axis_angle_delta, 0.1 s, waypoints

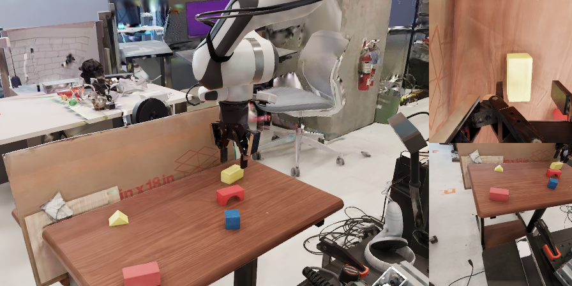R 672 -139 52, -2 0 -100, -98 -21 2, 60. Camera -55 485 484, 74 -57 -37, -61 -79 0

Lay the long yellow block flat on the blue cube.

position: 0.7 -0.1 -1.8; rotation: -0.02 -0.99 -0.17 1.4; gripper: 6.0
